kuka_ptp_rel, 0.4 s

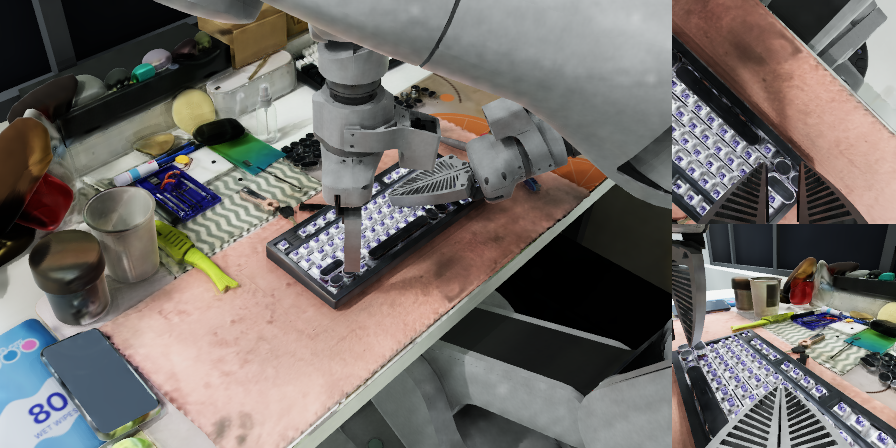R joints -93 -48 -25 -109 30 -6 26, 480 -8 38, 51 80 -33, 85 -53 1, 0. L joints -31 41 134 -121 -21 25 -54, 414 137 65, 0 -1 -100, -75 66 0, 29. Camera -95 594 723, 57 -48 -67, -64 -77 0

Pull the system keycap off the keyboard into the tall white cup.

L: PTP_REL {A1 0.98, A2 -0.53, A3 0.02, A4 0.13, A5 0.13, A6 0.57, A7 0.81}
L: GRIP(30.0)
